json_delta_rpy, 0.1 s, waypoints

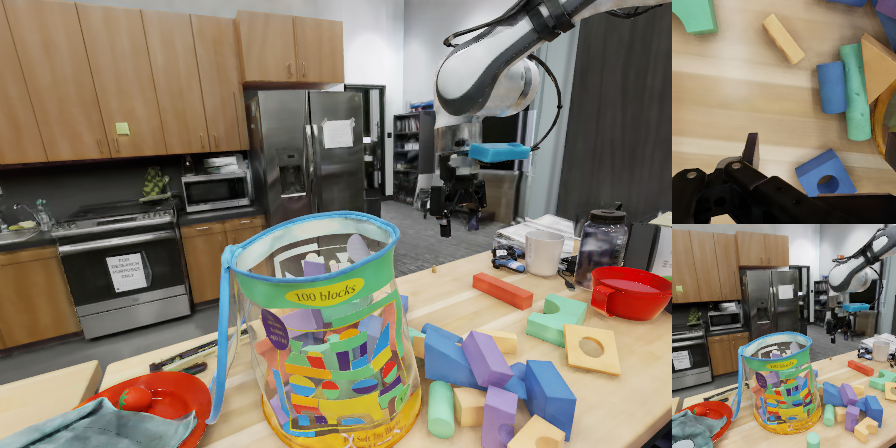R 479 10 229, -12 6 -99, 2 100 6, 88. Camera 113 556 437, 80 -53 -27, -57 -82 -7

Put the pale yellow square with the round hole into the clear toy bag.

{"arm": {"position": {"x": -71.2, "y": -48.3, "z": -52.3}, "rotation": {"roll": -0.6, "pitch": 0.1, "yaw": -21.2}}}
